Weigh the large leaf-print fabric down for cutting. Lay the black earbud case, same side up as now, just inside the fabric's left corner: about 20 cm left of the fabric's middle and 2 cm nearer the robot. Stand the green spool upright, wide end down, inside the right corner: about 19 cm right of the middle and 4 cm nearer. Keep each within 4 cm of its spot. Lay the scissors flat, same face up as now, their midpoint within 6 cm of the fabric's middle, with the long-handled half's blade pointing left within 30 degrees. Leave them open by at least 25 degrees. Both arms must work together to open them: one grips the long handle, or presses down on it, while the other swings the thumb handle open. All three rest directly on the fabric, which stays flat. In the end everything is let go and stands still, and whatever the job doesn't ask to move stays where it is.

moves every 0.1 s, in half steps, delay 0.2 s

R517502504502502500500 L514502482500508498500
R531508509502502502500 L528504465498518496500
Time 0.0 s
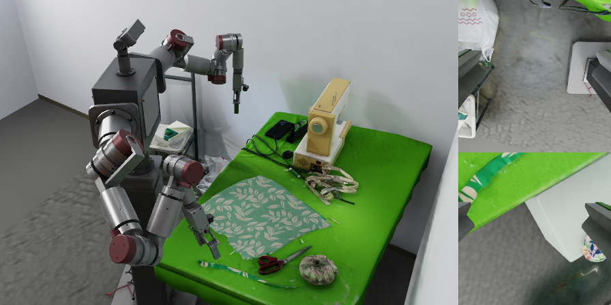C534 R486787526528596495553480418082e444742486 L511786761499600500490500400082e489739801

R550512515504506504500 L550506440495526494500e526478479
R567514521508508503500e536494512 L564508423495532492500e533472472
R579514526508508503493e540492518 L573506416495536488500
R589512523508510503493 L575506411495538488500
R592514528511510505491 L575508409495538490495
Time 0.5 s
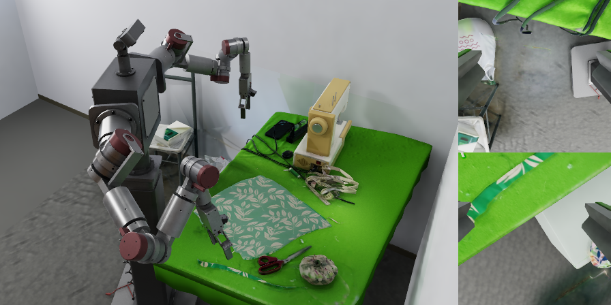C534 R498789529526597498548485414081e450743489 L523788748504600497470498405082e494736795

R589516527509510505495 L572508408493538491495
R588516529508510503494 L573508410493536491495
R590516529508510503500 L573508410495536490500
R583520527509508505494 L577516415495538490500
R579524528509508505500 L582524421493538491500
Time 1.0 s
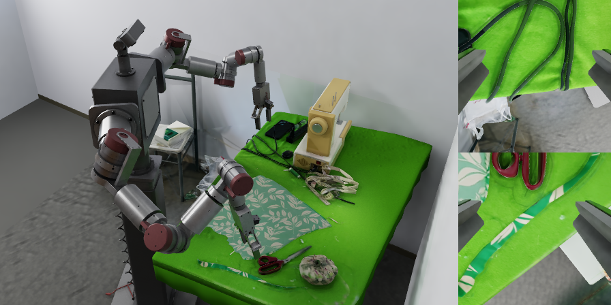C534 R520792534522597503540494409071e461743498 L541790728510599490441498419078e502734781

R559530522506506501495e526514552 L573536452495524494500
R538534518e513522543 L562546477498512496500
R518536514 L543538489500506498500
R511530509 L530530495
R509522505 L519520494500502500495
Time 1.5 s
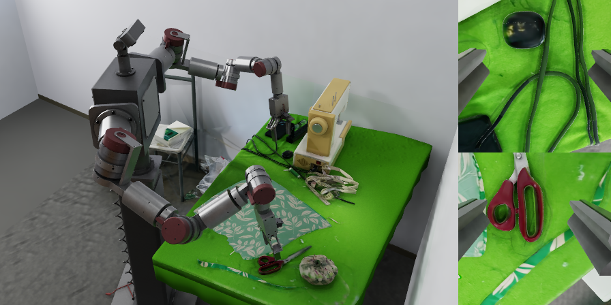C534 R538798539520598508534500406064e470744510 L562798714513598484422500438077e506731769

R507518505 L512514495500502500495
R502512504e500512518 L505506493
R500506502e500510514 L499502494
R496506502 L497500494
R498504500 L497500494
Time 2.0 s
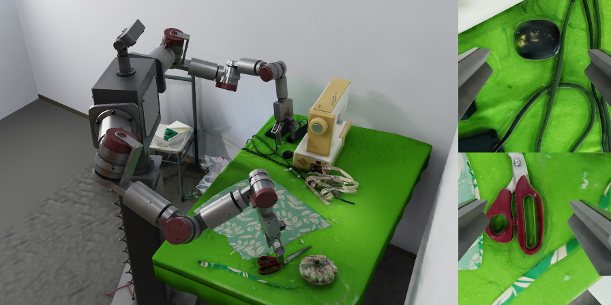C534 R541803540521598508534500406064e470746513 L567803714512598484422500437073e506731765

L498500496
L498502496
hold
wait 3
R502512496500498500460 L502506498495474494500
R501524490500496500460 L504510496493450487500
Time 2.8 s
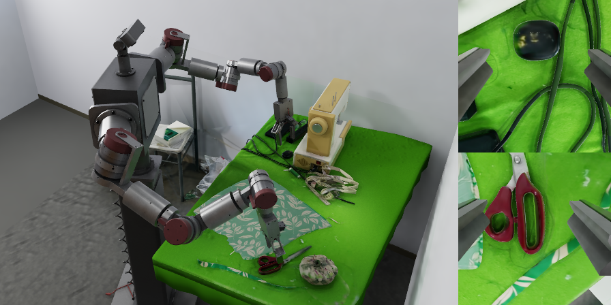C534 R540803540520598507534500406064e470747513 L567803714513598484422500438073e506732765

R500532486500494500466 L502518502494442485495
R502536484500494500485 L500520502494438485495
R500530486e491514507 L500520500494438485494
R501524488500496502500e493514509 L500520500494438485500
R500524496 L500518498494438485500
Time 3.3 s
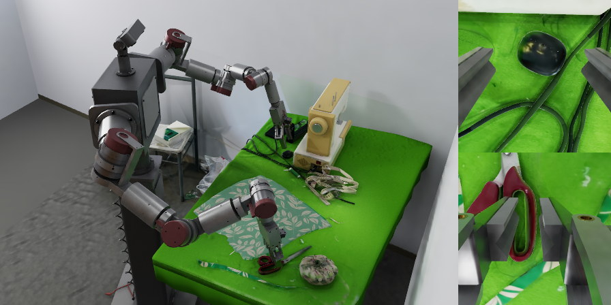C534 R541810537520598508539500408018e468749512 L569805713532594489464502407068e502740768

R500520500 L500518496494436485500
R498518502 L499518494494436483500
R498518500 L499516494494438483500
R500516500 L499528494497466492500
R500512500 L503538492
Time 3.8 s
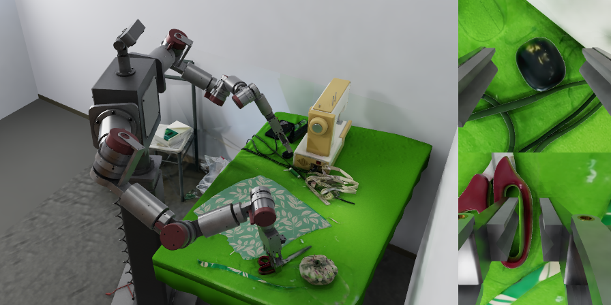C534 R541815536519598509541500409017e467751513 L570809713548587509528495404066e498748759

R500506500 L504532498
Re497508510 L502524500
Re499508512 L502518500
R498502504 L500514500
R500502502500500500482 L500508500500500500460
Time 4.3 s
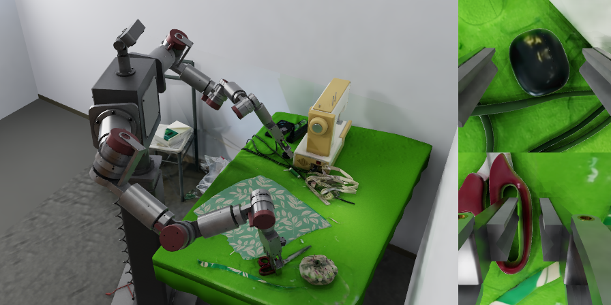C534 R541817536520598509541500409017e466752514 L570817712548587513536494407066e496751754

R500500500500500500482 L500502500500500500460
R500500500500502500489 L500500500500500500460
R500500500500502500489 L500500500500500500460
R500500500500500500489 L500500500500500500460
L500500500500500500460
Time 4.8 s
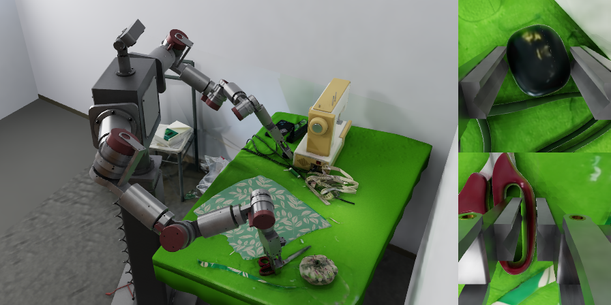C534 R541818536519598509541500409012e466753515 L570818712548587513536494407050e495751754

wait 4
R500476500 L498478498
R500452500 L496454496
R498446534500486498490 L481438476
R493448567500472498490 L467430457500502498490
R488470596500458500490 L457456438500530498490
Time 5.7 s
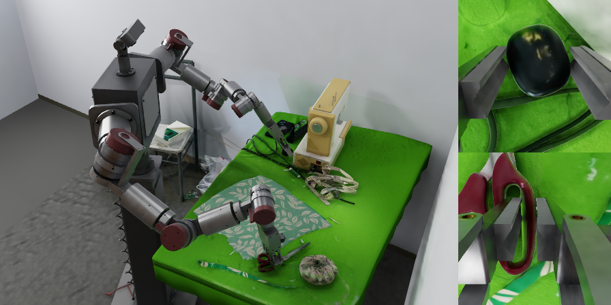C534 R540812537519598509542500409012e468751516 L569813711548587514536495407050e496750754

R486492612500448500490 L452488429500554500490
R483498619500448500490 L449504433500558502490
R483498619502448500490e519504568 L449504435500558500490
R483498621502448500490e520502574 L449504435500558500490
R481502621500450500490 L449504435500558502490
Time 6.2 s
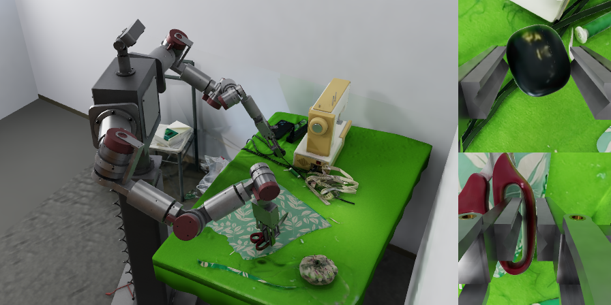C534 R536807563514598515576499435012e474749526 L557805694550586495498495400050e496750755

R481500619500448500490 L449504433498558502490
R483498619502448500490 L451502433498558500490
R486506598502462500490 L451502435500558500490
R488514578500476500490 L449502433500558500490
R493524543500488500490e493508543 L451508435498550500490
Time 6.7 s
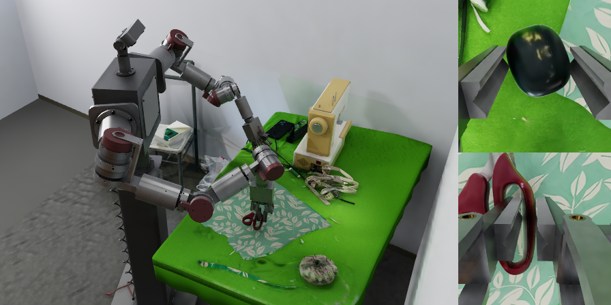C534 R532808593505598520597500477012e478747543 L543806675539587468443495418050e496750761

R498530516e487518526 L451514437498542502490
R496528504 L469530457500522502490
R498520502 L485544477
R500510500 L493540493
L496532498
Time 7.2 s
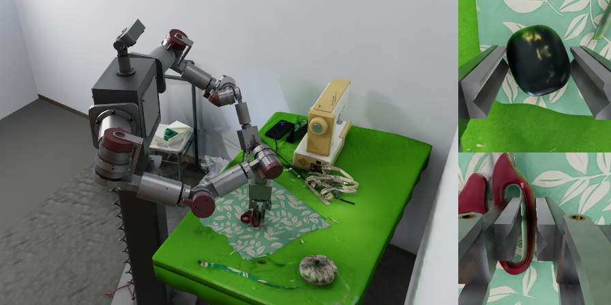C534 R530813601503598521599500485012e477749551 L533809661525586456418495443050e497749759

L498522500
Re494504515 L498514500
Re494504515 L500506500
R496500502
hold
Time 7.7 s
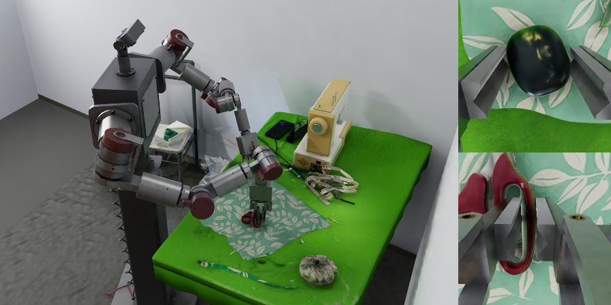C534 R531815601504598521599499485012e476749552 L532817660525587456418495443050e495752759

hold
hold
hold
hold
hold
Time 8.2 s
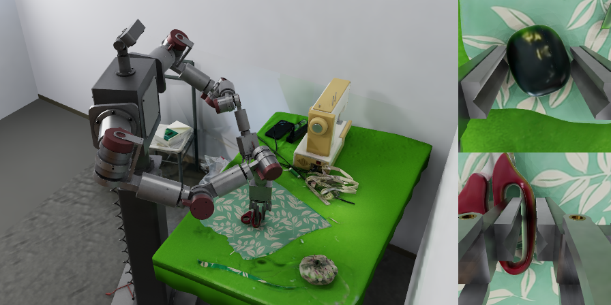C534 R531815601503598521599500485012e476750553 L532817660525587456418495443050e495752759

L500500500500500500520
L500502500500500500520
L500500500500500500517
hold
hold
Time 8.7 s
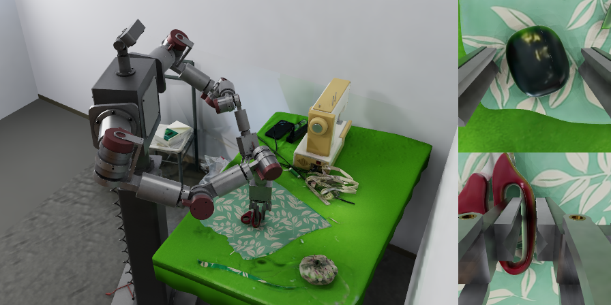C534 R531814601503598521599500485012e476750553 L532817660525587456418495443066e495752759

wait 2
L500476500
L500452500
L493436471498500496500
L484430441495500494500
L472460408493502491500
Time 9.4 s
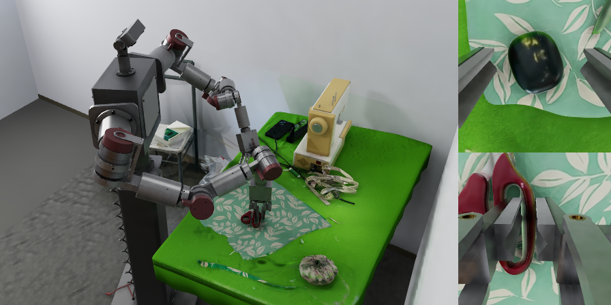C534 R531814601503598521599500485012e476750553 L531811659525587457418495443068e496750757

L464490387491502489500
L457502382491502491490
L457502382491502491490
L457500382491502489488
L457500380491502489494
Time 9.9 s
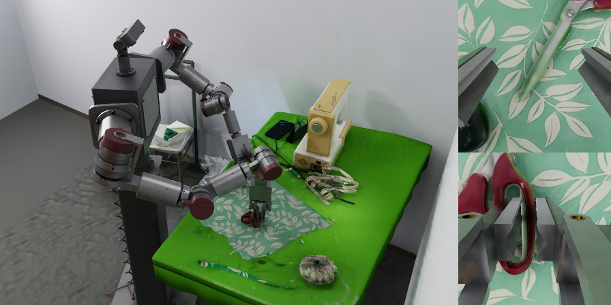C534 R531814601503598521599500485012e476750553 L524805634532581451418497443062e493749739

L460500390491502491500
L461500402493500493500
L470500427e482468442
L476498446e495462456
L492494465
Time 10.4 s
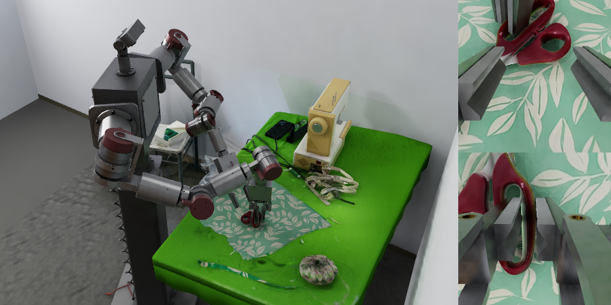C534 R531814601503598521599500485012e476750553 L516806608538575446418500442054e484749720

L493496475
L495498487
L498498496e506490499
Le508492503
hold
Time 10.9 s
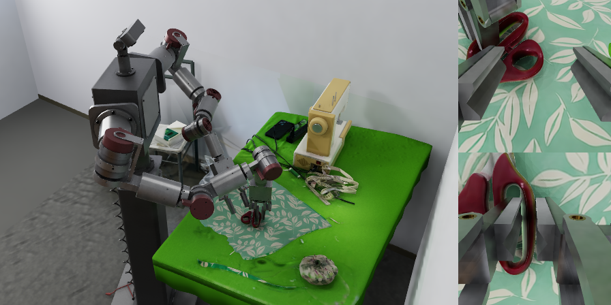C534 R531814601503598521599500485011e476750553 L512806599538575445418500443054e481743712

hold
hold
L503510490500504500467
L508520479500506500467
L508526481500506500479
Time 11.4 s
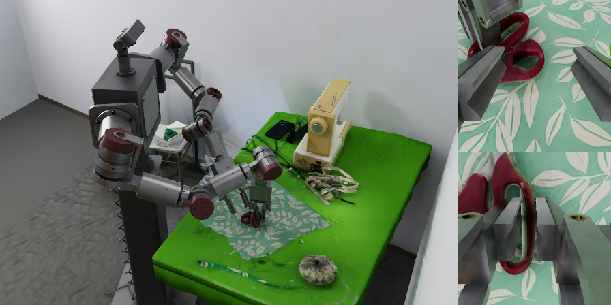C534 R531814601503598521599500485011e476750553 L512806599538574445418500443048e482742711

L504528483e499488490
L501526492e503488494
L502520496
L502518500
L498514500
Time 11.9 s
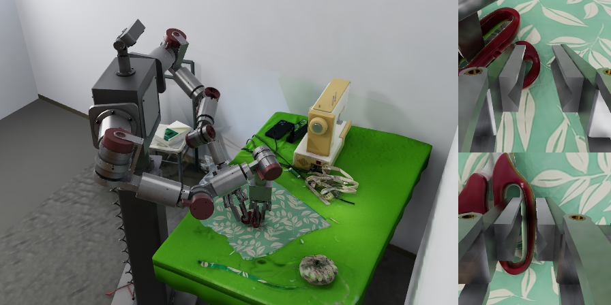C534 R531814601503598521599500485011e476750553 L514813595536574444416500446021e481740709

L498506500500500500479
L500502500498500500479e508492501
L500500500498500500489e508490501
L504500502502502500490
L502498500500500500490
